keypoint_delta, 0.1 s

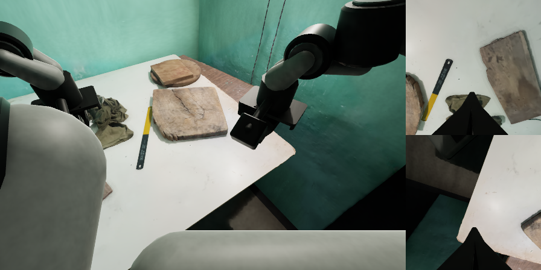R 123 302 283, 0 100 0, -79 0 61, 0. L -238 300 282, 0 100 0, -86 0 -50, 0. Base. Camera 545, 0 72 69, 100 0 0

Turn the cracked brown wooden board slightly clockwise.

L500500500 B510500497
